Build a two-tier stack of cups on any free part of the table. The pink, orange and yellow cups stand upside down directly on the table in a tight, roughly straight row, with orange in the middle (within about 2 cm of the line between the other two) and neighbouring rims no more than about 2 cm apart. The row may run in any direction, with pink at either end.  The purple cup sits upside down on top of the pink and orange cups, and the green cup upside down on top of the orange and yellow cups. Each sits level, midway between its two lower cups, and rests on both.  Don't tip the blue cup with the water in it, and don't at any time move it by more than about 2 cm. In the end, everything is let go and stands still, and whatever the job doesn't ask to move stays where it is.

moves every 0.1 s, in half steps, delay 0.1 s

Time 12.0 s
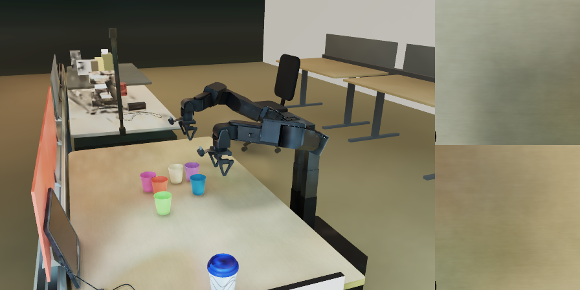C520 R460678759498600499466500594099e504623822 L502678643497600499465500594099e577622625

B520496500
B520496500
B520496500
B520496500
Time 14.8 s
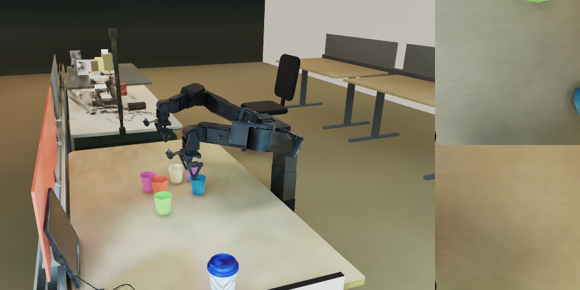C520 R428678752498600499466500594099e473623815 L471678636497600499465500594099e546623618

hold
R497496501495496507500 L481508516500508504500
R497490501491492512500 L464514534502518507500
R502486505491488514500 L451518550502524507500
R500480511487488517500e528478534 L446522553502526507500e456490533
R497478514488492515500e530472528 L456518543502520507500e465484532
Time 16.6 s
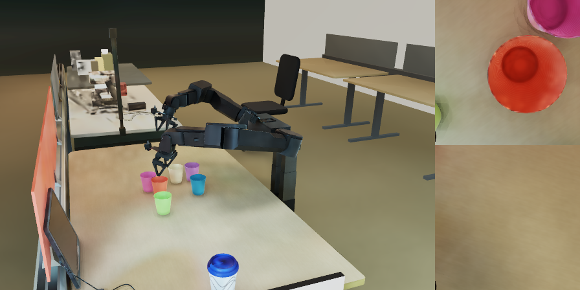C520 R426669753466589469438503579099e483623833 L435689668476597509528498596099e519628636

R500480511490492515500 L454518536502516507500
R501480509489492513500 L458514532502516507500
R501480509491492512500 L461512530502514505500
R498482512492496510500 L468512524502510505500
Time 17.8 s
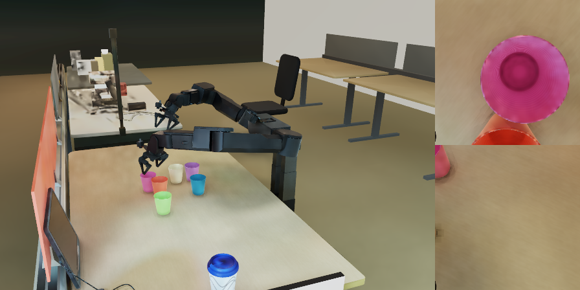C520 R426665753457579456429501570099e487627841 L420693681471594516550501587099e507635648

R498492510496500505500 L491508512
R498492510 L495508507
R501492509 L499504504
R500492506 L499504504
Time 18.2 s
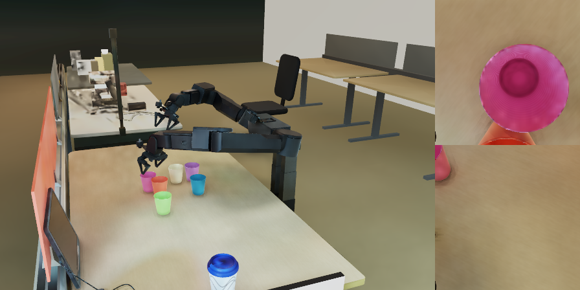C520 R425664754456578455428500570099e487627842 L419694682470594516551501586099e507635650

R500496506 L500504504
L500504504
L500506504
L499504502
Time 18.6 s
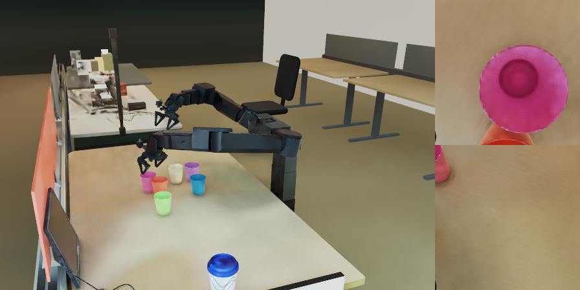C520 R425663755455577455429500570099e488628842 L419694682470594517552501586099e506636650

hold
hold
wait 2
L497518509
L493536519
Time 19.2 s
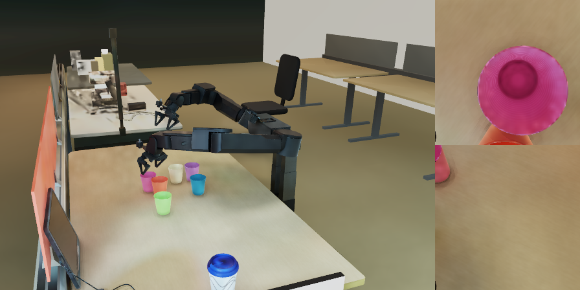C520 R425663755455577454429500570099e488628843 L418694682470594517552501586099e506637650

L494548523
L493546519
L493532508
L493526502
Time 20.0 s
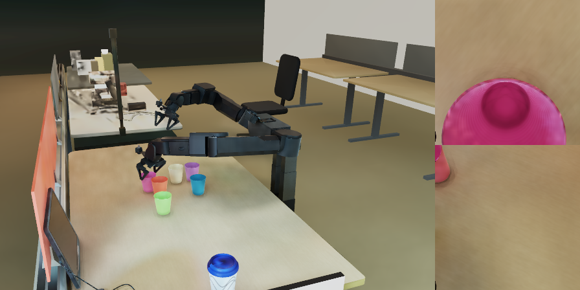C520 R425663755455577454429500570099e488628843 L416704688470594518552500585099e502642654

L494520500
L494520498
L495516496
L498512495
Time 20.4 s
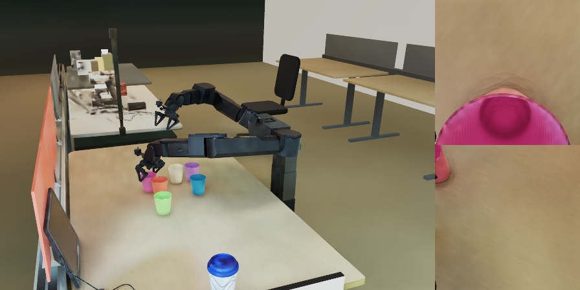C520 R425663755455577454429500570099e488628843 L414707689470594518552500585099e501644656

L500508494
L502506494
L502506494
L502506494
L502506494
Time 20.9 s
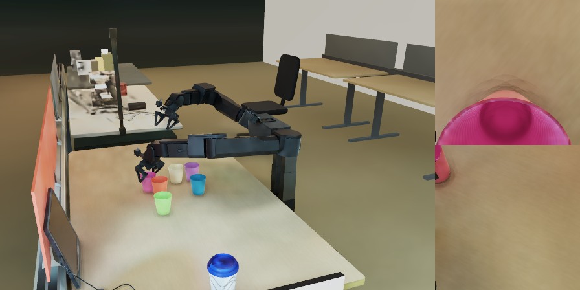C520 R425663755455577454429500570099e488628843 L414707689470594518552500586099e501644656

L501504496
hold
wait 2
R500500500500500500495 L501500498500500500495
R501500498500500500495 L501500498500500500495
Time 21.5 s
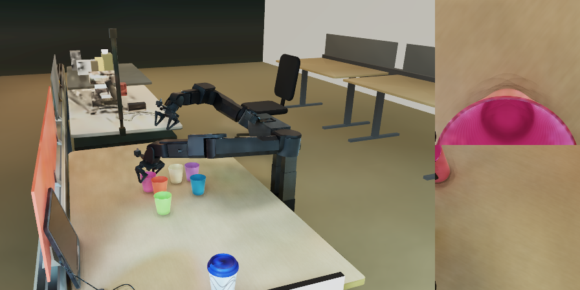C520 R425663755455577454429500570098e488628843 L414708689470594517552500586098e501644656

R498500499500500500494 L501500498500500500491
R501500498 L501500498500500500491
R500500500 L501500498500500500491
L500500500500500500491
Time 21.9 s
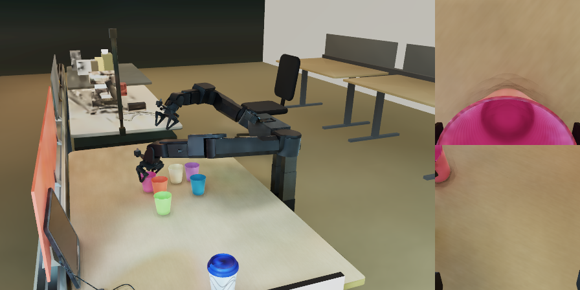C520 R425663755455577454429500570091e488628843 L414708689470594517552501586085e501644656

L500500500500500500491
L500500500500500500491
L500500500500500500491
L500500500500500500495
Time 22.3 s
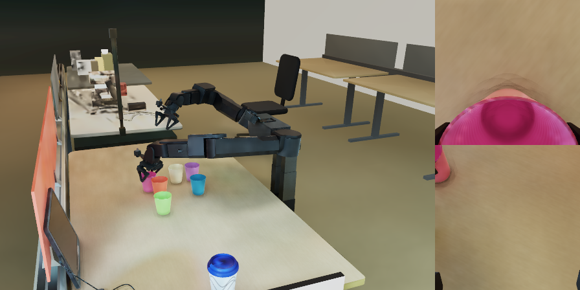C520 R425663755455577454429500570091e488628843 L414708689470594517552501586076e501644656

L500500500500500500495
R502500488492496499500 L496472505502500501495
R506500477483492500500 L490442511504500501505
R512506473478490496500 L487420512511502506500
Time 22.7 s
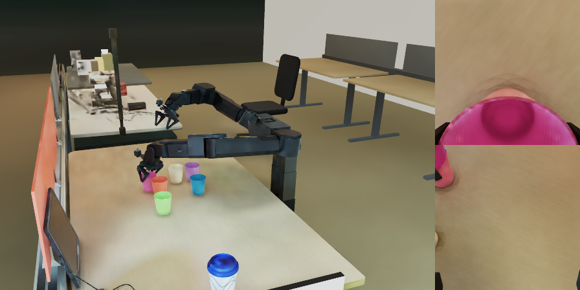C520 R426661752455574450427502568091e488628843 L415707689472594518552500585076e501644656

R514514473477490494500 L480398518516502514500
R510510478482492496500 L485412512515500512500
R512508474480490497500 L503432503522502515500
R515506465473488498500 L514438497532502518500
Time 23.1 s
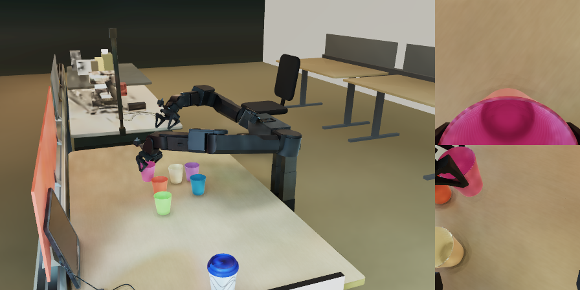C520 R428661746460565436422513561091e487632844 L413694693467590527554495584076e503640655

R517512466472488496500 L532440488534504517500
R520512463472486496500 L534440495535506519500
R518508462472486496500 L541444509535510521500
R518510464472486496500 L544450508534510519500
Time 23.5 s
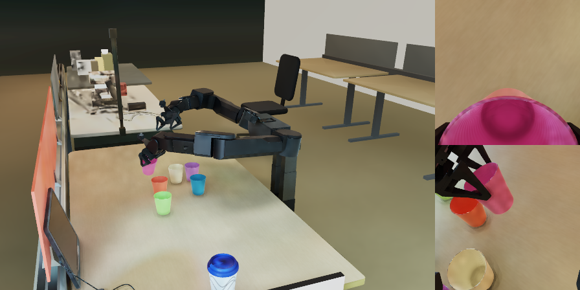C520 R431661738467549419416525549091e485636844 L416685691456576547557483581076e510640641

R513510464472486496500 L545454504534510517500
R511510464470486493500 L542462503536508518500
R510508461472488496500e475542487 L542466501535508515500
R506508462472488496500e473544481 L544462501535508515500
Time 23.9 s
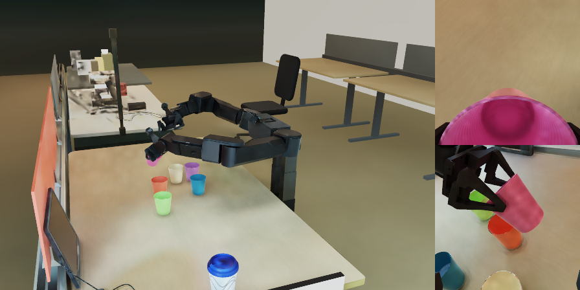C520 R435660731477530407412535533091e482642843 L423676691449556565564474572076e519643630

R512508455471484498500 L542454501536506518500
R510508450474484497500 L542458501536506518500
R512508449472484496500 L541460498534508517500
R510510450472486496500 L541460498534508517500
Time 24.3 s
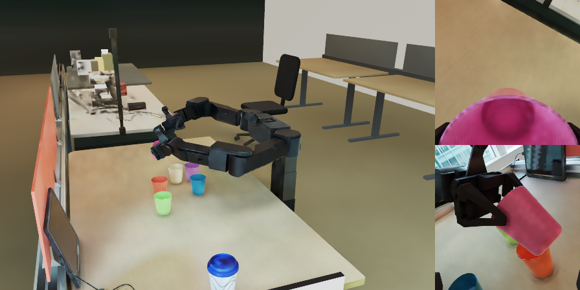C520 R439659723488507401410541514091e477649840 L430668691447532579571466562076e525650621

R510512450473486498500 L540456496534506517500e531552469
R510510450473486498500 L543456494534506517500e529554472
R510510450474486497500 L542456496535506520500
R510508450472486496500 L542458496534506519500
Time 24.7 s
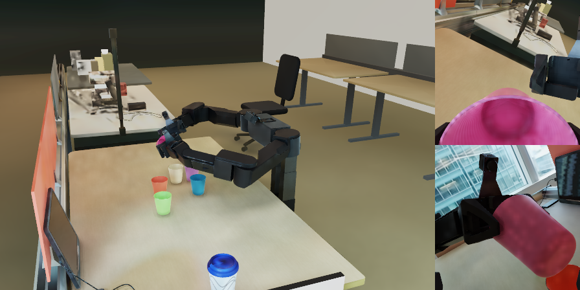C520 R442659715498485401409542495091e471656832 L437660691448504585578461549076e530659616

R508496443471486498500e463550437 L541456494534506519500
R507490441473486498500e466548432 L539460493532506516500
R501492458482490498500 L525476495520504510500
R497492467490494498500 L519482494512502507500
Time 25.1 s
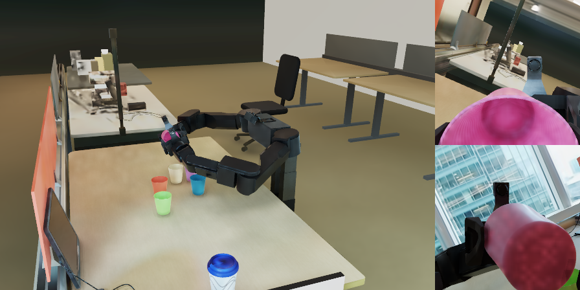C520 R445656706508466406411540478091e465663822 L444653691452480586584461538076e533665614

R495486473490496498500 L517478494512500509500
R500486466490496498500 L517480494510502508500
R504490465493494497500 L517486496509502505500
R503496474494494498500 L511486493507500503500e508520496
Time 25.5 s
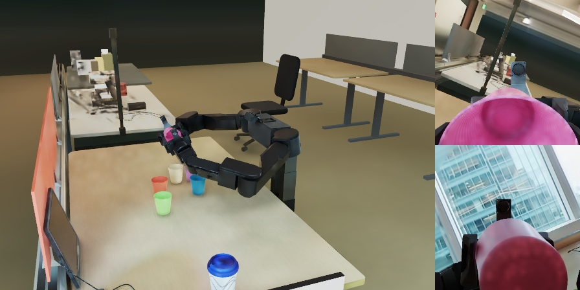C520 R445652701511459409412538472091e463664816 L446650690454472584586462534076e534668614

R499498478494498498500 L510490495e505518498
R499498480 L508490496
R504498478496496499500 L506492500
R504496478496496499500 L506492500
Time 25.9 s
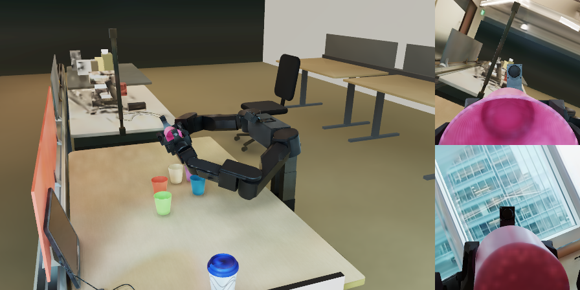C520 R445650699512456411412537469091e462665813 L447649689454469584586462533076e535670614

R502496477496498499500 L506492500
R502500484 L506492500
R500504489 L504496500
R500506489
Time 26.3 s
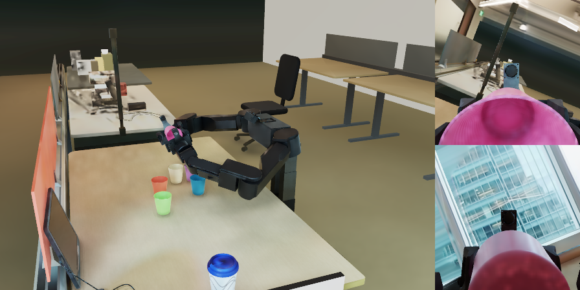C520 R445649697513454412413537468091e461665811 L447648690455469584587463533076e535670614

R500506489
R502506490
R502506490
R503506493
R500504496
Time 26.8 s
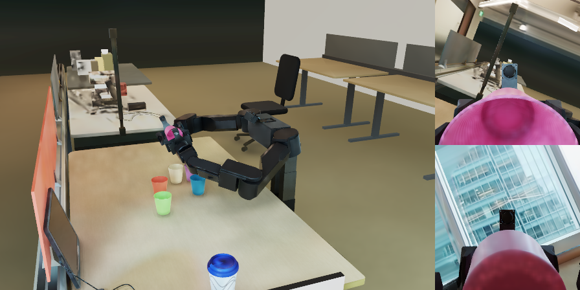C520 R445649696513454412413537468091e461665810 L448648690455469584587463533076e535670614

hold
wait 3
R501500498500500500495
R500500500500500500495
R502500501500498500491
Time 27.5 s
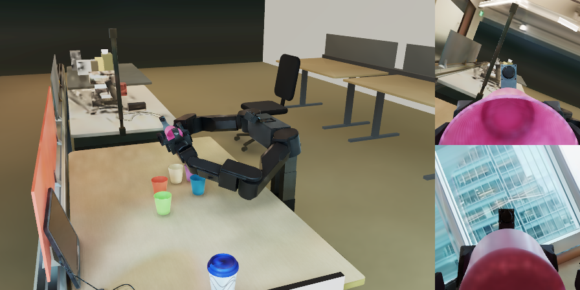C520 R445650696513454412413537468087e461666810 L448648690455469584587463533076e535670614

R500500500500500500491
R498500499500500500491
R500500500500500500491
R500500500500500500491
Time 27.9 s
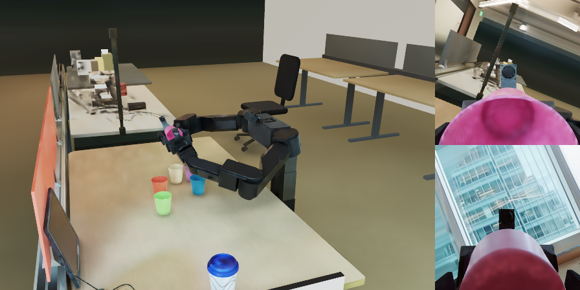C520 R445649696513454412413537467072e461666810 L448648690455469584587463533076e535670614

R502500501500500500491
R502500501500500500491
R502500501500500500491
R502500501500500500495
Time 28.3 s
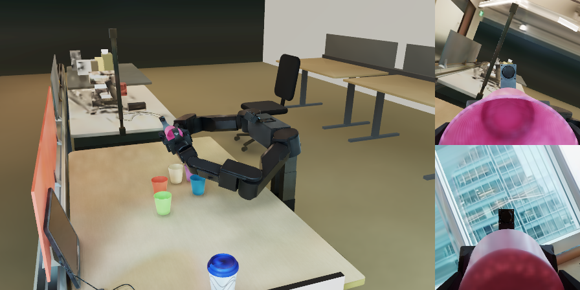C520 R445649696513454412413537468063e461666810 L448648690455469584587463533076e535670614

R500500500500500500495 L501500498500500500525
R499500502500500500495 L501500498500500500525
R487506523511504500506 L507502475493498497515
R477512545521506501500 L517502453486496493500
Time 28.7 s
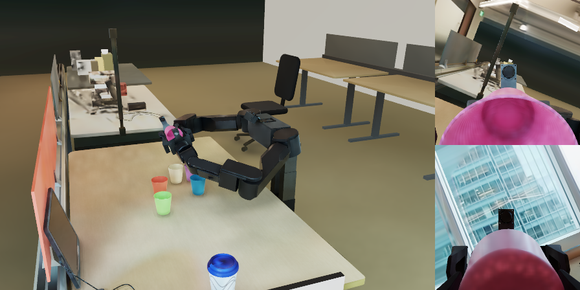C520 R445650696513455412413538468063e461665811 L448649689455470584587463533098e536670613

R463520565529510502500 L515504437479492488500
R448524570535516504500 L512506445473490488500
R469512544520510503500 L507498475483496494500
R474518535521508501500 L501510496483498494500
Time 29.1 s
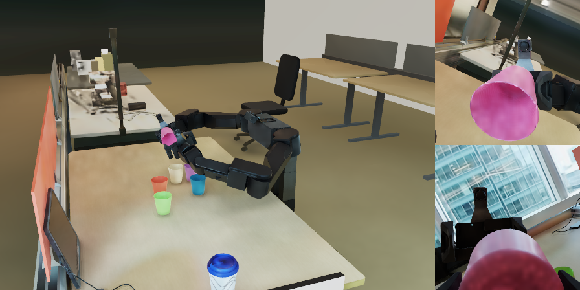C520 R438655705507473404411542482063e464660820 L450652678448486584581461544098e544665608

R466534539533510502500 L490532503473494486500e503486499
R454534553537514503500 L489534500470492484500e503482499
R446530563537518503500e526480546 L491526497473494488500
R449534558537516503500e521484536 L490524498470494489500
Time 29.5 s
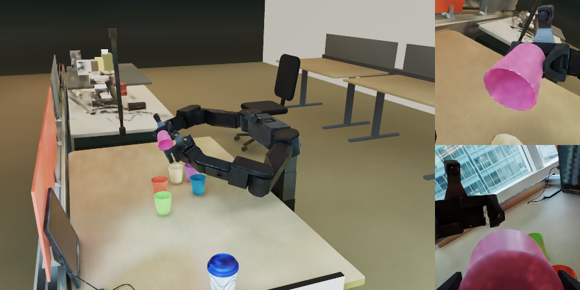C520 R432663711502498400410544497063e467656825 L448660677444507583574461554098e545663608

R452530555533514504500 L487532500469492486500
R445526556534516506500 L489536500470494484500
R441530561537518505500 L489532502469494486500
R442536564539518504500 L485532505469494486500
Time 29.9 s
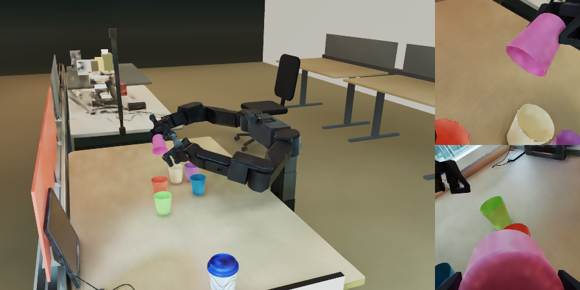C520 R424671719495524403410541515063e469652829 L446668674441532574566466567098e545658608

R445536563537516503500 L488532508470496484500
R443532560537516505500 L486532516470498484500
R441534561537518505500 L484532520469498486500
R443532560537516503500 L483532517469496486500
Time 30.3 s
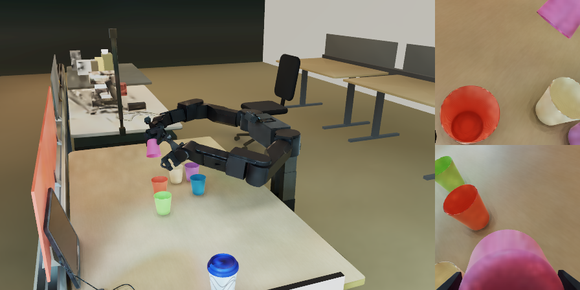C520 R415680729486550415411532534063e471648829 L443677671441554561557474578098e542653610

R447534557537516503500 L486532516470496484500
R446534554537516505500 L486532516470498484500
R453532545535512503500 L484530515471498485500
R468516522523508502500 L484516513482498491500
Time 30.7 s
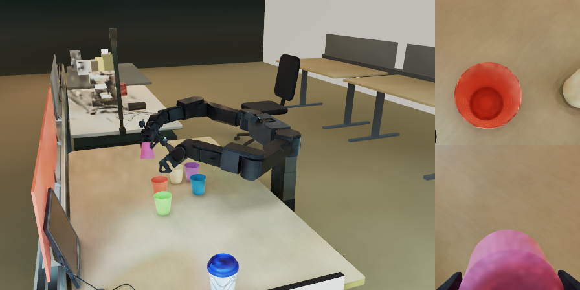C520 R405689741477571433416519550063e471645828 L441685671447572544551485585098e537648614

R471510519518506504500 L486512510483498494500
R473514526522506504500 L484514498481496493500
R471514527520508503500 L483512504483498494500
R476508519516506504500 L483508506485498494500
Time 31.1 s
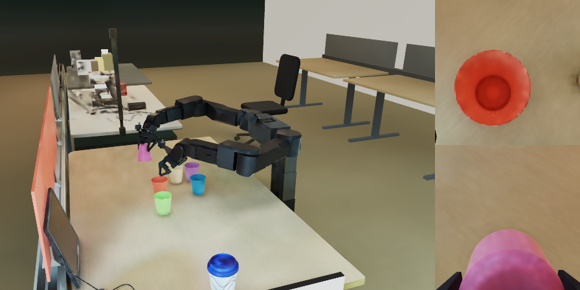C520 R401693746474580446418511556063e469643825 L440690672451580535548492587098e532646617

R485502512510504502500 L486500503490498498500
R487502512508504501500 L485498501492498499500
R485502512509504503500 L487500500493498497500
R484502513509502503500 L484500503492498499500
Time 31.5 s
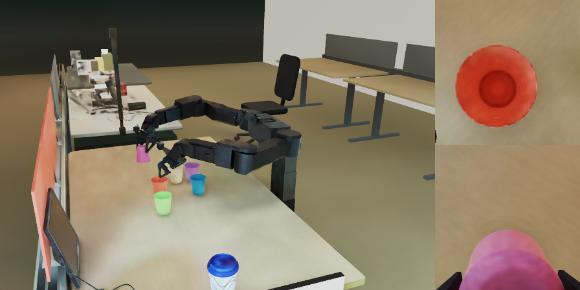C520 R398695748472583452419507559063e468642823 L440692672454584530547495588098e530645619

R488500510510502502500 L485498505492498499500
R485500512510504502500 L486500503491498497500
R485500512509504503500 L486498503490498498500
R488498510507502503500 L486496503494498500500
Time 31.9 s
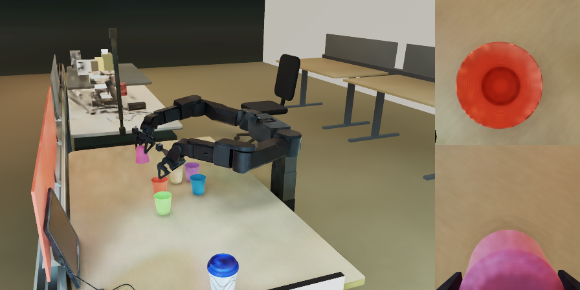C520 R397697750471586457420503560063e468642822 L439694672455586525546498589098e528644620

R493496506 L489494502
R492492504 L489492502
R495492502 L489492502
R495492502 L490492505
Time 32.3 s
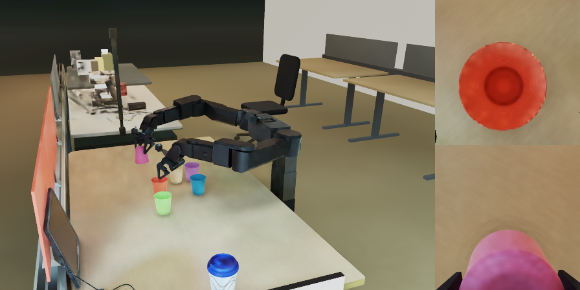C520 R396698751471586459421502561063e468642821 L439694671456586524545499589098e528644621

R497492501 L490492505
R497494501 L492494504
L496498500
hold
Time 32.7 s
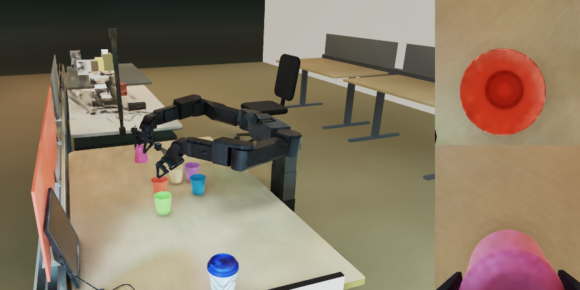C520 R395697751470586460421501561063e468641821 L438693672455586523545500589098e527643622

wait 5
R500504500 L497506501
R500508500 L495510502
R501512498 L495516502
R501516498 L493520502
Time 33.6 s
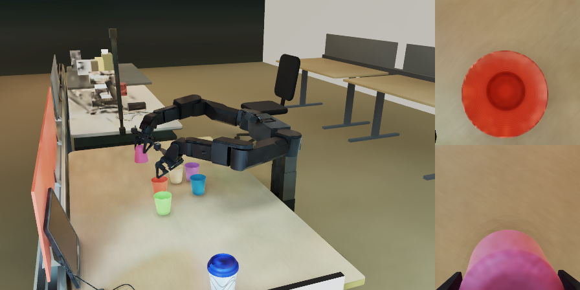C520 R395697751470587460421500561063e468641821 L437694672455586523545500589098e526643622

R503518499 L495522502
R502518501 L495522502
R502518501 L497528503
R502522501 L496532500
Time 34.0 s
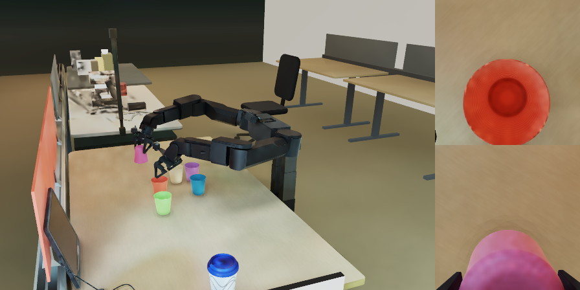C520 R395697751469586460420500561063e468641820 L435694672454586522545501589098e525643623

R504526501 L497534503
R504530501 L495532502
R504530501 L497530503
R504528500 L496530500
